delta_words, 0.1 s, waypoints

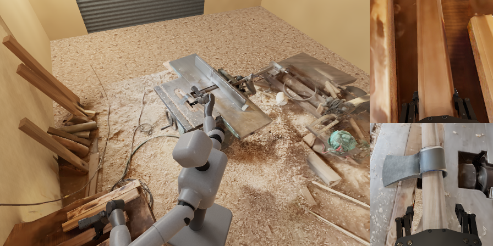R 82 1298 1339, -38 70 61, 77 -13 63, 72. L -513 1276 262, -61 71 -34, -47 1 88, 53. Camera 1327, 0 77 64, 100 0 0

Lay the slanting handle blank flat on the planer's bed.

R right 2 up 24 away 2 tipaway 0 open 1 L left 4 up 28 away 2 tipleft 1 close 40
